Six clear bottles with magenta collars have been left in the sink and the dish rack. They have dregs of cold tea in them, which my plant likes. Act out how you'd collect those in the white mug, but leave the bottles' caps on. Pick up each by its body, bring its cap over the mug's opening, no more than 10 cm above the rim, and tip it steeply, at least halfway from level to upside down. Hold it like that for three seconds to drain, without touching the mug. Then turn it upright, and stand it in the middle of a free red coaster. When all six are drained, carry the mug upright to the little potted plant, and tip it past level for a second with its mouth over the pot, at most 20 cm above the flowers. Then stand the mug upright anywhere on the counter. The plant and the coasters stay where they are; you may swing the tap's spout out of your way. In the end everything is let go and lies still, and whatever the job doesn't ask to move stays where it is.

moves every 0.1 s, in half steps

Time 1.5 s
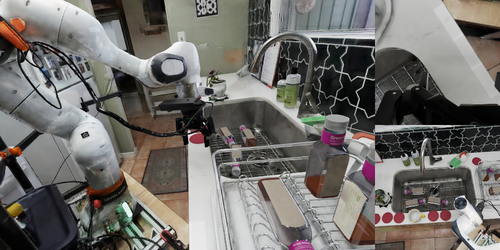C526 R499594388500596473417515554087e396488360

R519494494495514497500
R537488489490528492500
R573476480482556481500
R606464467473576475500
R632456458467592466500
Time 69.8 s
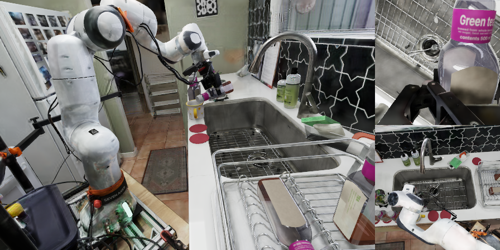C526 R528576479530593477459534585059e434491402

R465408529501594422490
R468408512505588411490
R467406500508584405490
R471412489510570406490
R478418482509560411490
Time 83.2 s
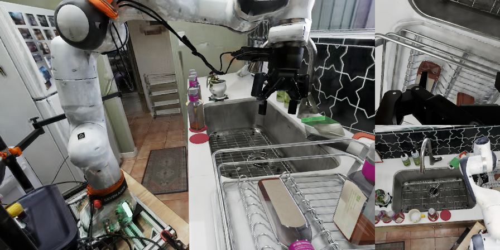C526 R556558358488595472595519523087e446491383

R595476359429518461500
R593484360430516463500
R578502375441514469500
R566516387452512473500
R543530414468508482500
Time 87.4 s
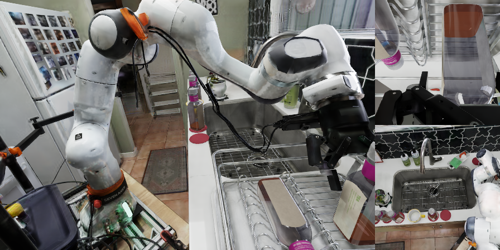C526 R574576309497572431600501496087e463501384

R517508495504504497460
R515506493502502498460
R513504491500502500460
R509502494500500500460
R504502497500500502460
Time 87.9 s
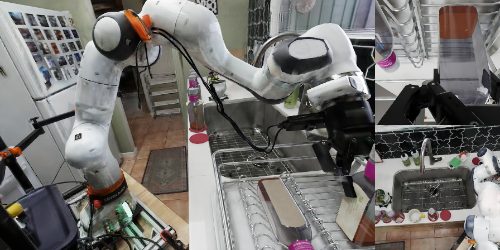C526 R576576308497573432600499494060e465503384

R500502500500500502460
R496502503500500502460
R496502503500500502460
R494502503
R494502503
R494502503
R494502503
R494482503
R494462503
R496422501500498502490
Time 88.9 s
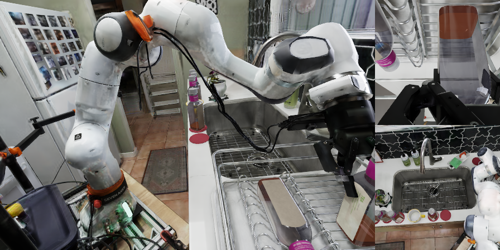C526 R576575308496573432600500495059e465503384

R498386500500496500490
R497348505500488500490
R492324510500480500490
R481334526499472504490
R471354540496464511490
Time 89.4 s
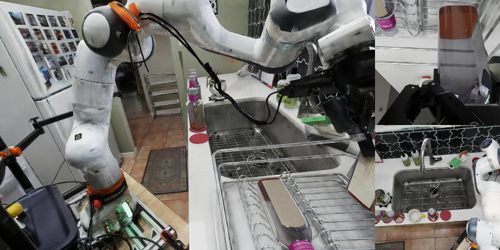C526 R578552310502573432600502505059e460499383

R453390574492458524490
R442422601488452535490
R429458636486446545490
R420478656483444550490
R414490665484444552490
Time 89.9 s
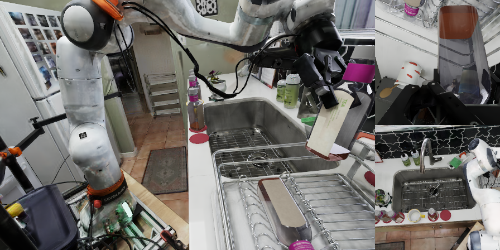C526 R570541332505570429590528534059e447492384

R411494664481444550490
R413494659481444549490
R414492655478444545490
R417488652475444541490
R421484652475442537490
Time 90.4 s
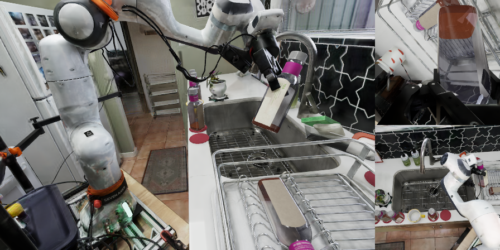C526 R557543367507565424560558555059e437488387

R425482651472442534490
R429480648469442530490
R431478648466442527490
R435476647462440526490
R437474649460440524490
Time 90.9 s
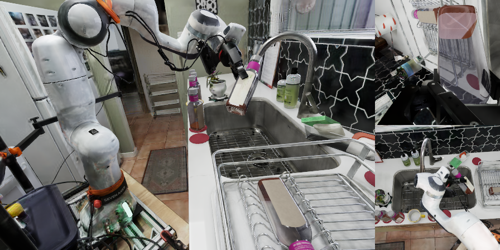C526 R544544401522555419522578559059e432487391

R439472648458440524490
R441472648454440523490
R443472649449442522490
R446476653445442521490
R447480657441442520490
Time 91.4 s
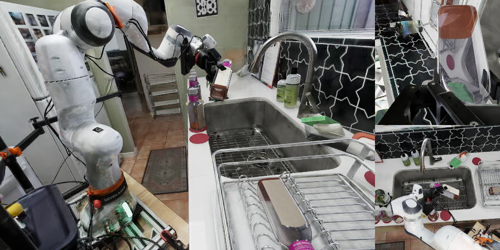C526 R531543432544539419485592536059e428488398

R445484657432442519490
R443484660427440520490
R440490654412440521490
R439496650402440521490
R441506627394446519490
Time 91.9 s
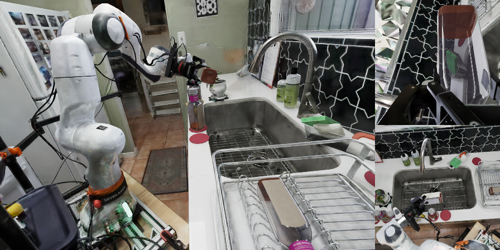C526 R519545459566514426463592485059e427492410

R444514609389452513490
R452516579395464506490
R460516559403472503490
R469510541424480496490
R475502529440486493490
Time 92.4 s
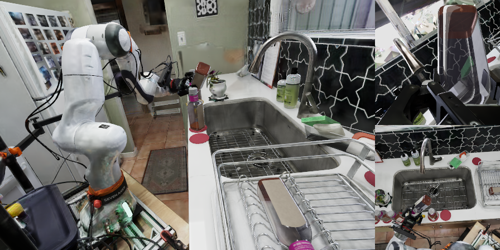C526 R509554474580480444463556426059e426498421

R484488521464488493490
R491478518480490494490
R495472515493490493490
R497468515498490492490
R496468513500490492490
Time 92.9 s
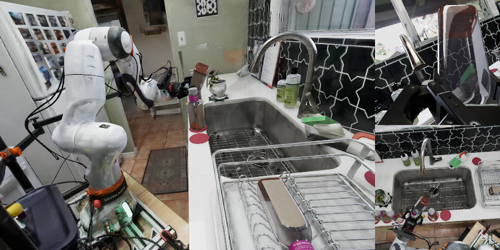C526 R507556475581472449463543418059e426500424

R496468513500488492490
R498474509501490494490
R496482503501494496490
R498488498
R499494496
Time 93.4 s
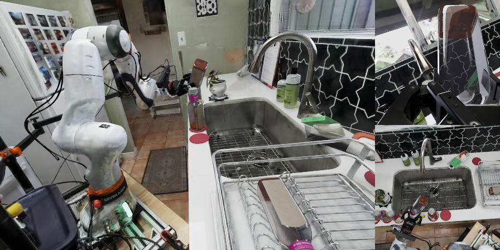C526 R507552477582469452468544416059e425499422

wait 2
R502504502
R502504502
R502504502
R502504502
R502504502
R502504502
R502504502
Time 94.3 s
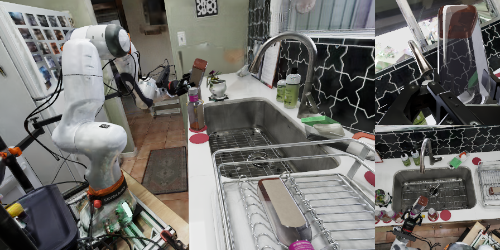C526 R506552476582469452468545416059e425498422

R502504502
R502504502
R503504504
R503504504
R501504504
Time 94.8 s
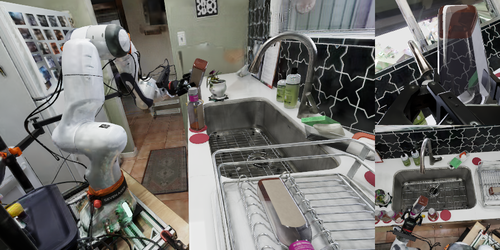C526 R507552476582469452468545416059e425498422

R501504504
R501504504
hold
hold
hold
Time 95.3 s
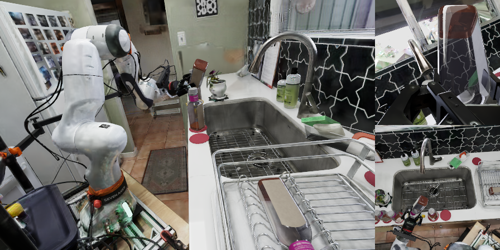C526 R507552476582469452468545416059e425499422

hold
hold
hold
hold
hold
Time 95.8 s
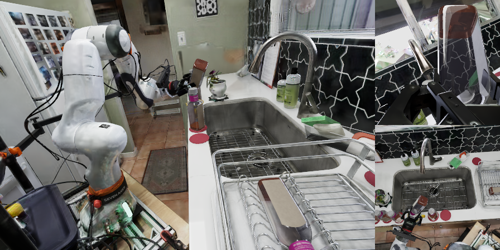C526 R507552477582469452468545417059e425499422

hold
hold
hold
hold
hold
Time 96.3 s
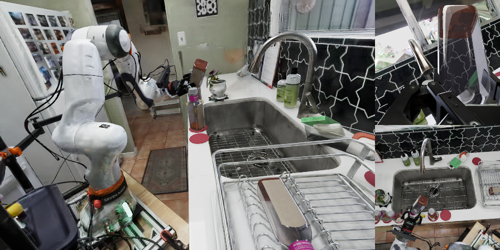C526 R507552477582469452468545417059e425499422

hold
hold
hold
R513496493515500505490
R526494489529498511490
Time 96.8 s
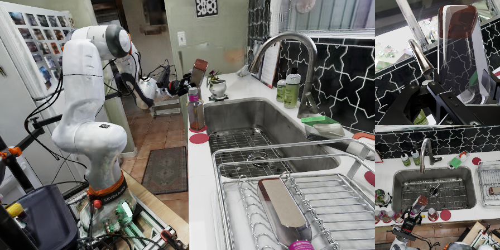C526 R508552477583470452468547417059e425498421

R557492471557502522490
R582488450581506531490
R610482418596514534490
R627478396603520535490
R629480379594524531490
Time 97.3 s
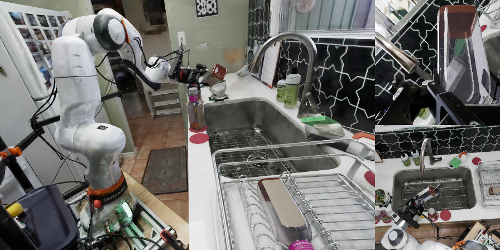C526 R526551467580512441453573451059e427492409

R626486372585526526490
R616494372574524522490
R608500375567524520490
R604502376560524517490
R602500376556524516490
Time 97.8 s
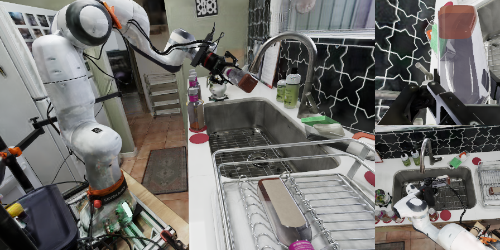C526 R552549442566549443438578496059e429487394

R602498376552522514490
R602496376551520512490
R602492376549518511490
R604490376549518509490
R607490379550516505490
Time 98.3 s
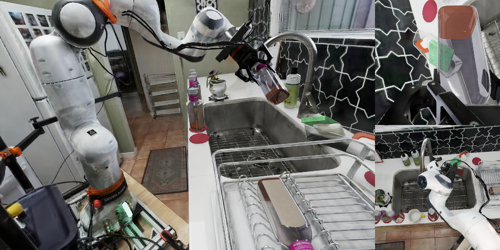C526 R572547415554571455435569531059e433487387

R614490382549516501490
R621494387550516496490
R627496390549516492490
R636496392551516488490
R640498393552518484490
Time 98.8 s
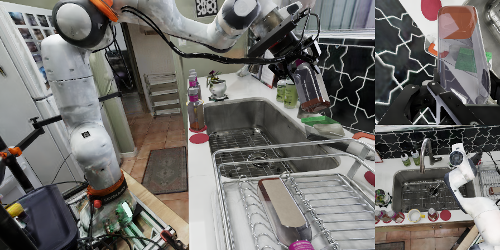C526 R591545393553581473442557559059e440489385

R644504391555518479490
R645510388559520476490
R636532384559522478490
R626550382561522480490
R604580384560522484490
